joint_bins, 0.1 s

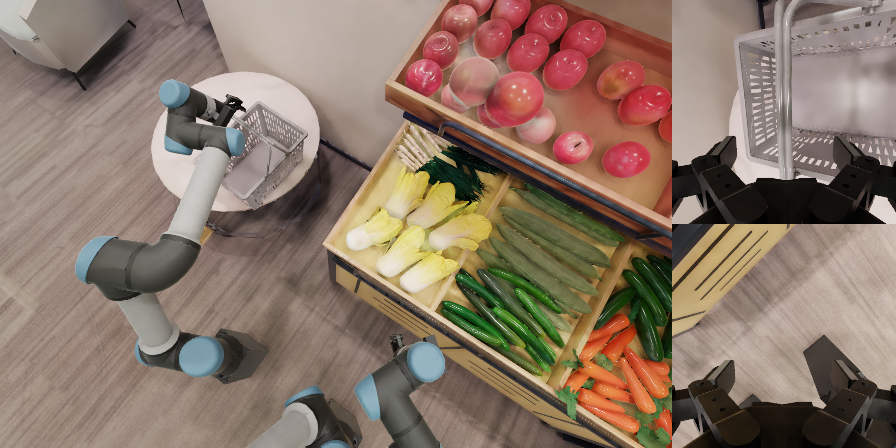R joints -205 -116 117 -89 -91 17, 321 -254 287, -4 0 -100, -67 -74 3, 85. L joints -156 -63 67 -119 -105 118, 682 628 351, 49 -6 -87, -86 11 -50, 85. Camera 243 -92 1298, 30 20 -93, 56 -83 0

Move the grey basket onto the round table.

128 128 128 128 128 128 255 128 128 129 127 128 128 255
